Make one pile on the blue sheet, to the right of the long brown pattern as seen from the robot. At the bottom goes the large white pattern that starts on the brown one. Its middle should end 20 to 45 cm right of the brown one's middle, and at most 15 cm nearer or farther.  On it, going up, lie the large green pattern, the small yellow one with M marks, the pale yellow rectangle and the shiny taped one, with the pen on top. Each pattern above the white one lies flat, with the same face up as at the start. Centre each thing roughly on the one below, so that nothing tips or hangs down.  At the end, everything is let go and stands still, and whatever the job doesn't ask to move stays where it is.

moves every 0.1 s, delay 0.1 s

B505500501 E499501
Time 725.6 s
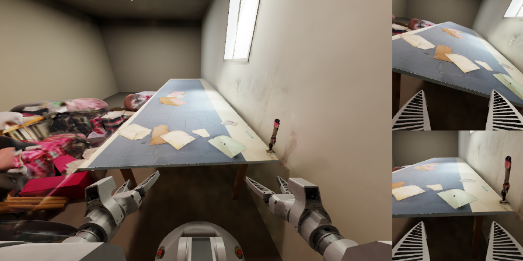C530 R569606333499538593600500501119e549561172 L445605335505537593594468508118e454562172 E500530

B510501502
B515502503
B519502503
B521503503
B522503504
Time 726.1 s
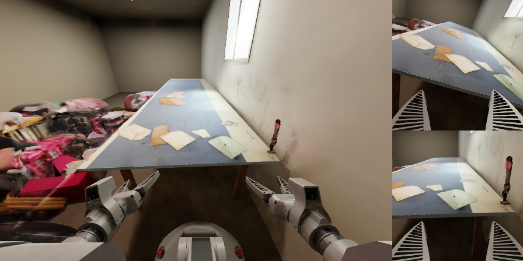C530 R569606334499538593600500501119e549561173 L445605336505537593594468508118e454562173 E500530

B522503504
B522504504
B522504504
B522504504
B522504504
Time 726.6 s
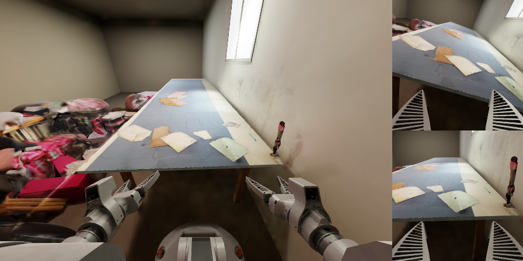C530 R569608338498538593600500502119e551563177 L445607339504537593594468509118e456564176 E500530

B522504504
B522504504
B522504504
B522504504
B522504504
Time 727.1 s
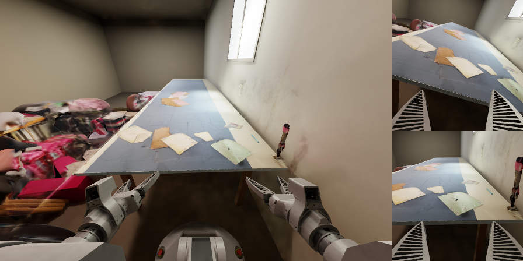C530 R572611336497538593600500503119e556566174 L449610336503537593594468510118e461567173 E500530

B522503504
B522503504
B522503504
B522504504
B522504504
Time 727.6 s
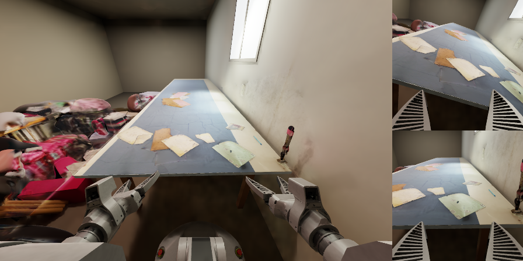C530 R568608335499538593600500501119e548563173 L444607336505537593594468508118e454564173 E500530

B522504504
B522504504
B522504504
B522504504
B522504504
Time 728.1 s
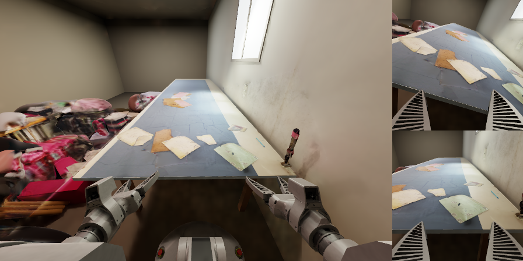C530 R565605333498538593600500502119e547560172 L441604333504537593594468509118e453561171 E500530

B522504504
B522504504
B522504504
B522503504
B522503504
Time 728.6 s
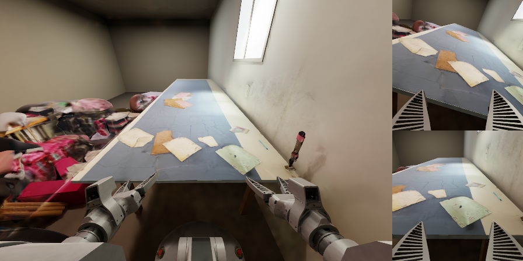C531 R572608335499538593600500501119e553563174 L449607337505537593594468508118e458564174 E500530

B522503504
B522504504
B522504504
B522504504
B522504504
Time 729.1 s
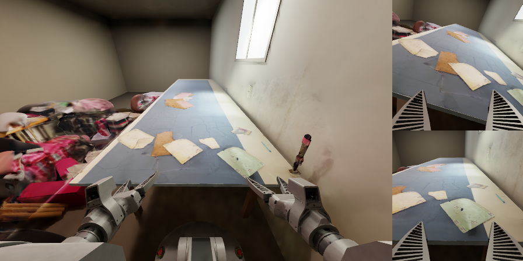C529 R571605336498538593600500502119e552560175 L447605337504537593594468509118e458562174 E500530

B522504504
B522504504
B522504504
B522504504
B522503504
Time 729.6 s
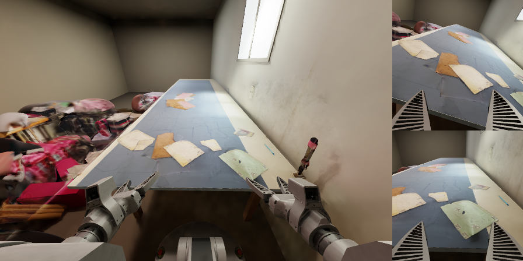C530 R570607331498538593600500502119e552562170 L447606332504537593594468509118e458563169 E500530

B522503504
B522503504
B522504504
B522504504
B522504504
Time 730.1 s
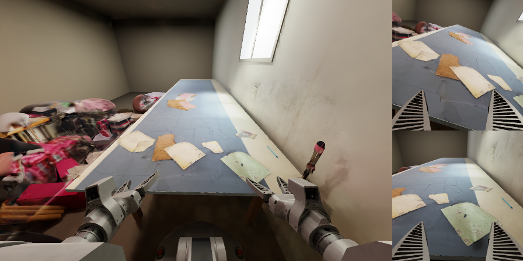C530 R570605337497538592600500503119e554560175 L447604337503537593594468510118e459561174 E500530

B522504504
B522504504
B522504503
B522504503
B522503504
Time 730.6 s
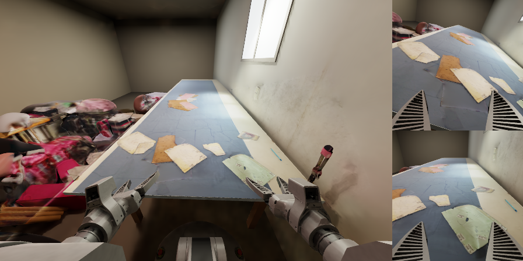C530 R569609337498538593600500502119e552564175 L446609337504537593594468509118e457566174 E500530

B522503504
B522503504
B522504504
B523504504
B523504504
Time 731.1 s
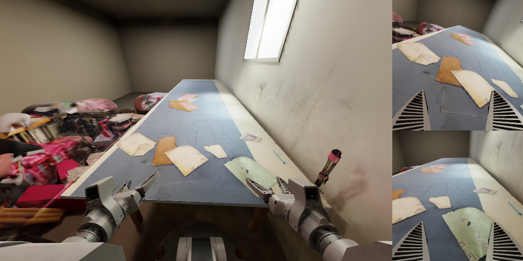C529 R570608339497538593600500503119e553563177 L446607338503537593594468510118e458564176 E500530

B523504504
B522504504
B522504504
B522503504
B522503504
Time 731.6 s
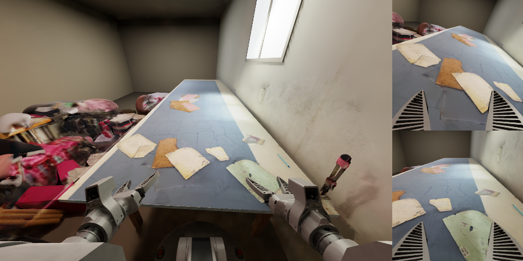C530 R571606337498538593600500502119e554561175 L448605337504537593594468509118e459562174 E500530

B522503504
B522504504
B522504504
B522504504
B522504504
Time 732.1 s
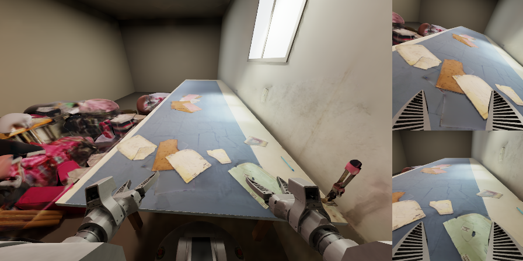C530 R566606337499538593600500501119e547561176 L443606339505537593594468508118e453563176 E500530

B522504504
B522503504
B522503504
B522503504
B522504504
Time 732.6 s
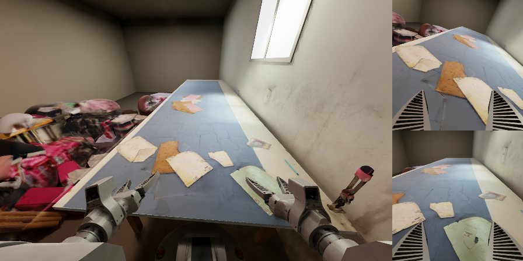C530 R569607336498538593600500502119e551562174 L446606336504537593594468509118e456563174 E500530

B522504504
B522504504
B523504504
B523503504
B523503504
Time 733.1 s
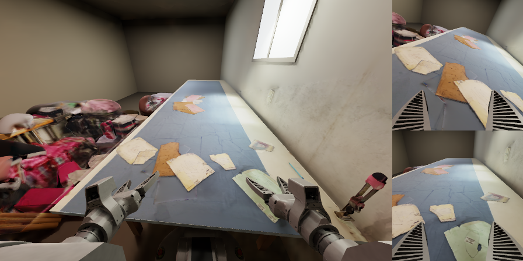C530 R568608337499538593600500501119e548563176 L444608339505537593594468508118e454565176 E500530

B522503504
B522504504
B522504504
B522504504
B522504504
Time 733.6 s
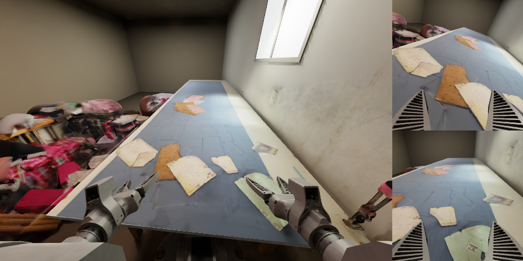C530 R565607338498538593600500502119e548562176 L442606338504537593594468509118e453563176 E500530

B522504504
B522503504
B522503504
B522503504
B522503504
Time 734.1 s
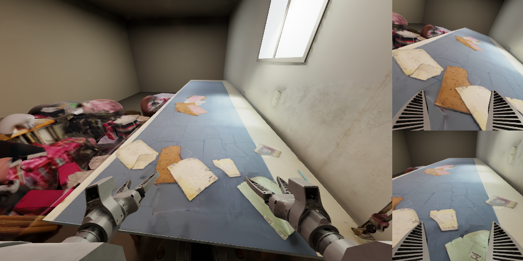C530 R568606336498538593600500502119e550561174 L445605337504537593594468509118e455562174 E500530

B522504504
B522504504
B523504504
B523504504
B523504504
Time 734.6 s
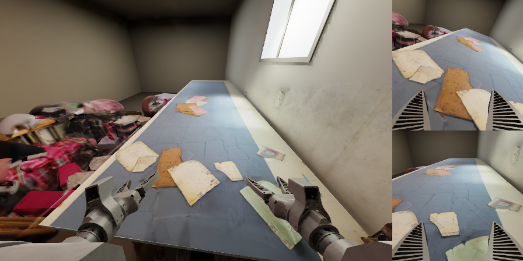C530 R570608335500538593600500500119e549563174 L447607338506537593594468507118e455564175 E500530

B522503504
B522503504
B522503504
B522503504
B522504504
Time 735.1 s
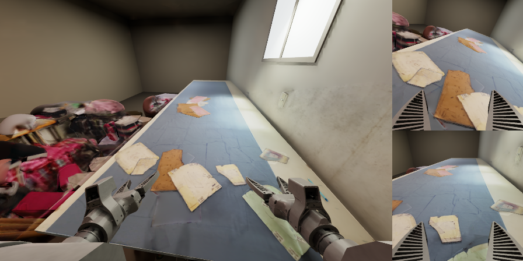C530 R567606336498538593600500502119e549561174 L444605336504537593594468509118e455562173 E500530

B522504504
B522504504
B517503503
B513502501
B508502501
